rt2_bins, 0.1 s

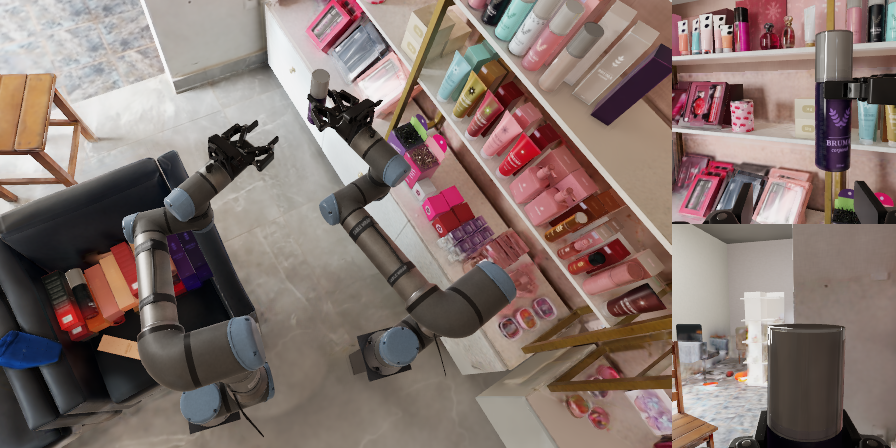R 657 -167 642, 89 45 0, 45 -89 0, 49. L 609 -19 576, 58 -81 -1, -81 -58 0, 71. Camera -45 82 1520, 34 -21 -92, -26 -96 12

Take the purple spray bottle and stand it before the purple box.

0 116 112 136 128 128 115 231 127 130 128 128 128 128 46
